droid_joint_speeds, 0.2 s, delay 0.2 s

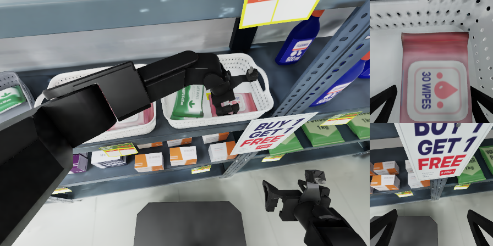R joints 45 8 -6 -126 -10 0 34, 297 -252 -20, 74 0 -67, 0 -100 0, 99. L joints 55 -5 -73 66 51 -32 -55, 555 -132 19, 1 -52 -86, -100 -3 0, 99. Torso joints 40. Base. Camera 219 25 466, 50 -1 -87, -1 -100 0

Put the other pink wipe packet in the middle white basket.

[0.00, 0.00, 0.00, 0.00, 0.00, 0.00, 0.00, 0.01, -0.02, 0.00, 0.01, 0.02, -0.01, 0.00, 0.00, 0.00, 0.000, 0.000, 0.000, 0.00]
